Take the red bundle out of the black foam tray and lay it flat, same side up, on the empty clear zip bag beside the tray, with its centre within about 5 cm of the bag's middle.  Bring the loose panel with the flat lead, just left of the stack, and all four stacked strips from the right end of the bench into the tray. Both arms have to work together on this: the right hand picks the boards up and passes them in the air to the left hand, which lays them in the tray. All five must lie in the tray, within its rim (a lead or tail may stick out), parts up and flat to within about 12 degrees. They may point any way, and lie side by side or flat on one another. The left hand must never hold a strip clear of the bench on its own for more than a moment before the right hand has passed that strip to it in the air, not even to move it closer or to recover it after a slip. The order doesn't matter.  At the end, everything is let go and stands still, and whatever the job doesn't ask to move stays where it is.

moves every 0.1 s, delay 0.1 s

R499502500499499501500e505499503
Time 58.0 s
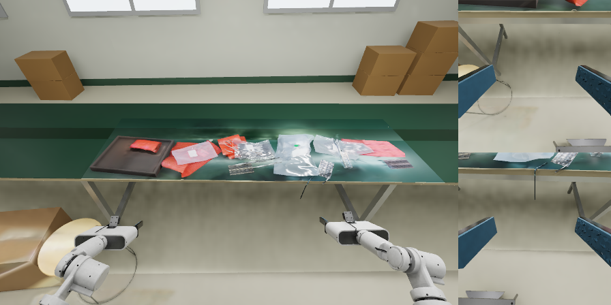C542 R599698368498567575600500502094e604645240 L394699367501567574600501499094e388645238 E500541

R496508500494496502500e518497513
R497515497488493503500e535492525
R507517493482492502500e549484534
R526518483477493501500e559475539
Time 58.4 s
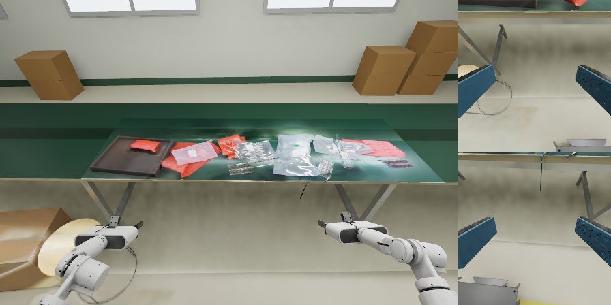C542 R598702367491575565599504509094e614642246 L395699367501567574600501498094e388645238 E500541

R548514472474497499500e565465539
R570505461471501496500e566455536
R585492454471505494500e562448531
R589478452474510493500e555446522
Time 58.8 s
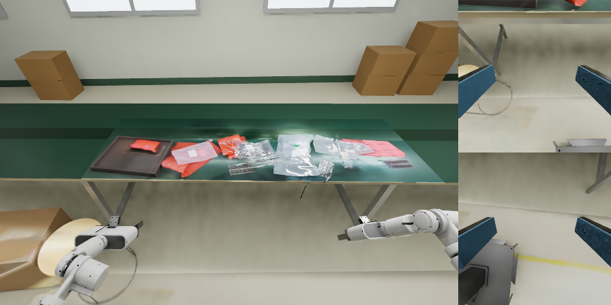C542 R619708352491595531599507510094e639628260 L394699367501567574600501498094e388645238 E500541

R582471454478512494500e544450514
R565471461483511496500e532460508
R539480476490507497500e518475504
R516491491496503498500e506490502
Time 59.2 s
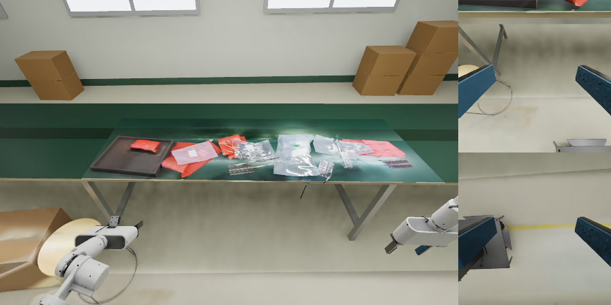C542 R650698334500600503600500493094e656610265 L395699367501567574600501498094e388645238 E500541

R504497499
hold
hold
hold
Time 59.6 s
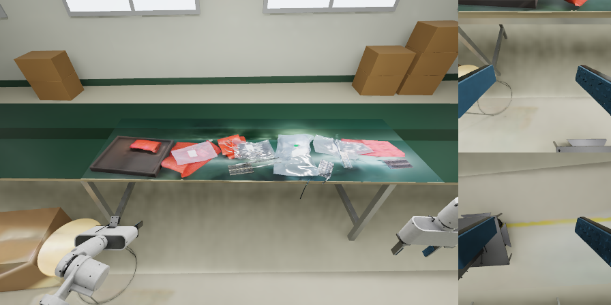C542 R651696333501600500600500492094e658608266 L395699367501567574600501498094e388645239 E500541

hold
L501500501e499500501
L503501502499503502500e496499504
L507502504498507504500e493499509
L509503507498510505500e489498513
L510503508497513506500e485496517
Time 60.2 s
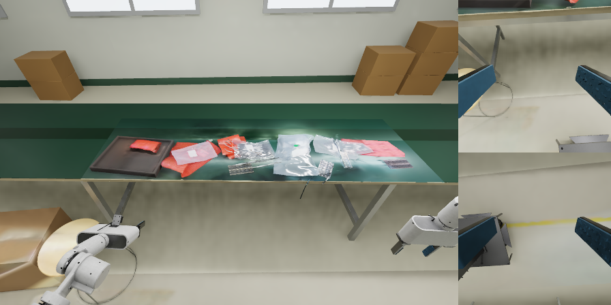C542 R651696333500600500600500492094e657608266 L397699368503568573600504491094e386645241 E500541

L510504508496515508500e482495521
L510505507495517510500e479493524
L509506505494519511500e477490526
L505507504494521512500e475488528
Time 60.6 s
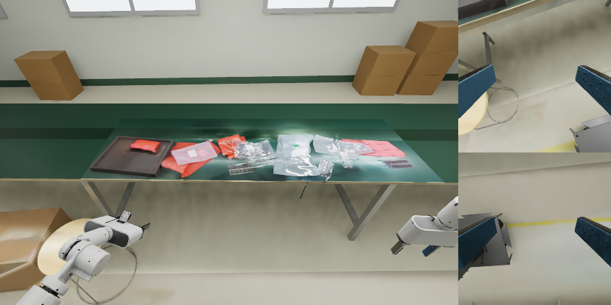C542 R651696333500600500600500492094e657608266 L402701370511574567593516467094e378642250 E500541

L500507502494523513500e474485529
L495507499493523514500e473482530
L490507496492523515500e473479530
L483507493491524515500e473477530
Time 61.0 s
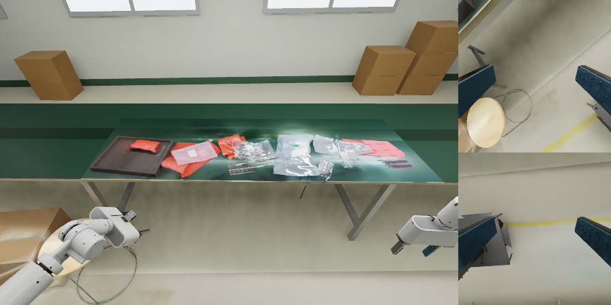C542 R651696333500600500600500492094e657608266 L402705370516583554571528436094e368636262 E500541

L476505491491524515500e472474528
L471502489491523514500e473472526
L466501486490522513500e474471523
L462498484489520512500e475469521
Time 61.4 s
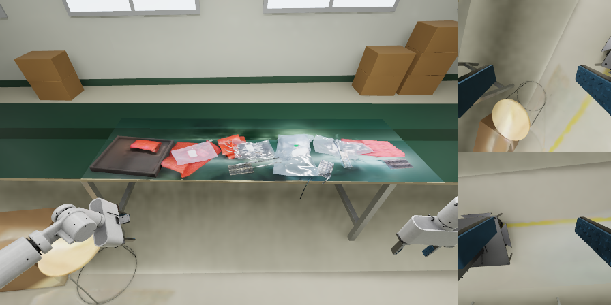C542 R651696333500600500600500492094e657608266 L392707366514592536536530412094e356625273 E500541

L459495483489519511500e476469519
L458492482490518510500e478469515
L459490481490516508500e479470512
L461488481490514506500e482472510
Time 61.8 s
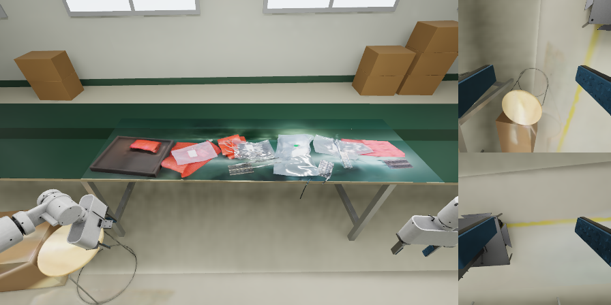C542 R651696333500600500600500492094e657608266 L375705358507598518504518402094e347613280 E500541

L464487483492511505500e484474507
L467488484493509504500e486477505
L472489485493508503500e489480505
L478489488494506502500e492484504
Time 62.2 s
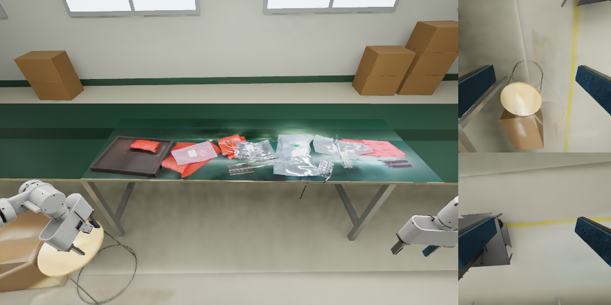C542 R651696333500600500600500492094e657608266 L361701350502600505486506401094e341603283 E500541

L484492492496504502500e494488502
L490495495498502501500e496493501
L496498498e498497500
hold
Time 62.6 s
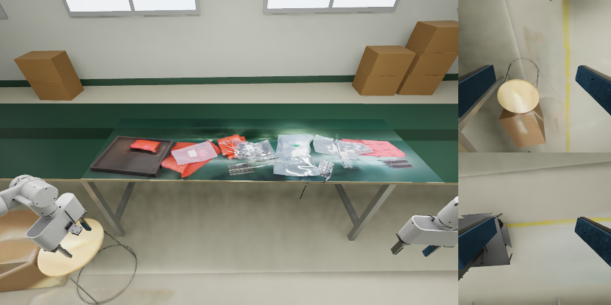C542 R651696333500600500600500492094e657608266 L355698347500600500481500402094e339598284 E500541

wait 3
B505500499
B510500499
B515499499
B518499499
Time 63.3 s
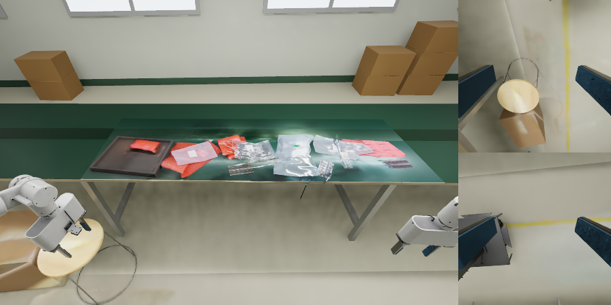C542 R651696334500600500600500492094e657608266 L355698348500600500481500402094e338598285 E500541

B519499499
B519499499
B519499499
B519498499
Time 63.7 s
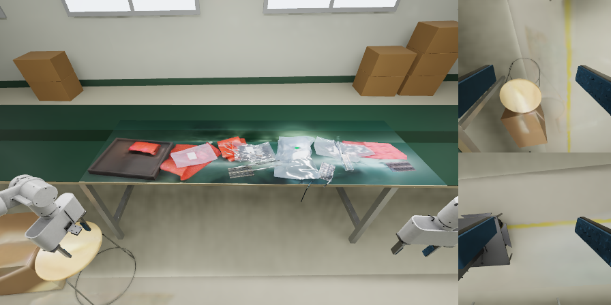C542 R650694331500600500600500492094e656606263 L354696344500600500481500402094e337596281 E500541

B519498499
B519498499
B519499500
B518499500
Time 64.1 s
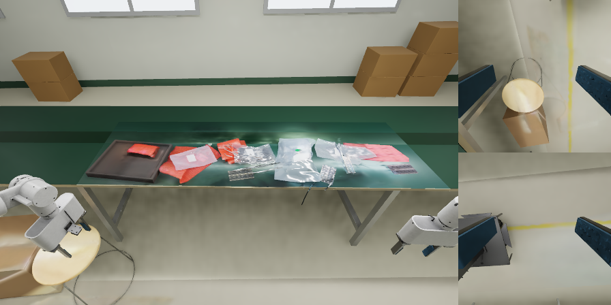C541 R655694336500600500600500493094e662605269 L359695347500600500482500402094e343595284 E500541

B518499499
B518498499
B519498499
B519498499
